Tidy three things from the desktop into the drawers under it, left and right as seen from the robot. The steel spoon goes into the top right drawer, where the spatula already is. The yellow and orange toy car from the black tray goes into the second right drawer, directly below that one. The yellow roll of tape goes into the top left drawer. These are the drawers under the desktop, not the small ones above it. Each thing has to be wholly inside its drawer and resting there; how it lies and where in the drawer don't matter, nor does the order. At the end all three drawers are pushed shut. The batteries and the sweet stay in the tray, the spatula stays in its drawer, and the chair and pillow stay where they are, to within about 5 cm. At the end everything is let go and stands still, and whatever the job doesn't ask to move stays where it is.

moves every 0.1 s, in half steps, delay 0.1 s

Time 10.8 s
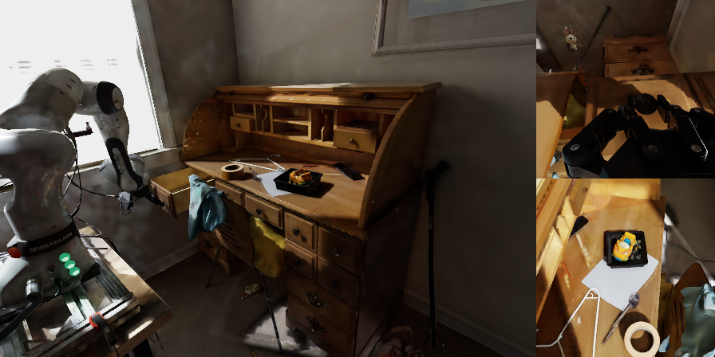C523 R348660555537581546430491571032e353515464

R511498505
R511498505
R511498505
R511498505
R511498505
R511498505
R511498505
R511496505502502498524
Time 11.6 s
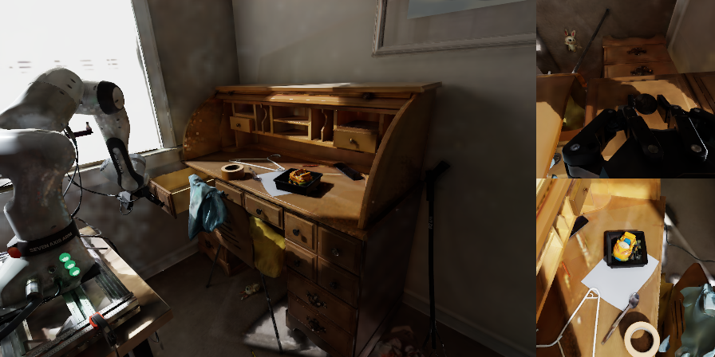C523 R348660555536582546430491571032e354515464

R511496505502502498524
R502488496502502498524
R489480487502500498516
R466456469500496498508
R451434455496494498500
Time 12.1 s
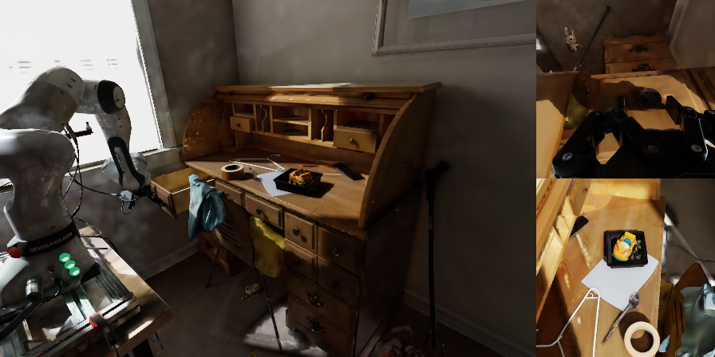C523 R349657554536582546431490571056e354510462

R455400461490486499500
R466376469484478500500
R483362478478474500500
R496360482474470505500
R516370484475470507500
